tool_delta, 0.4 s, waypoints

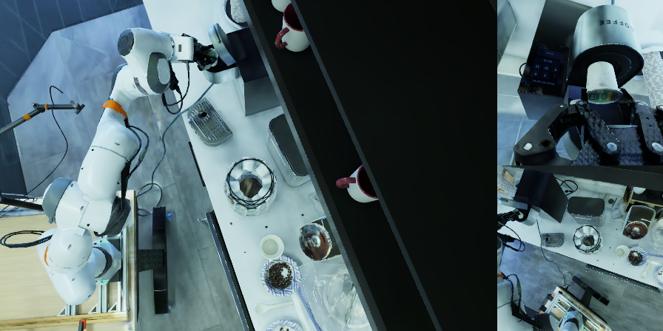R -134 1121 647, 56 76 33, -54 3 84, 47. Camera 1479, 0 97 22, 100 0 0

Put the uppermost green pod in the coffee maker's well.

R495514500496498498486
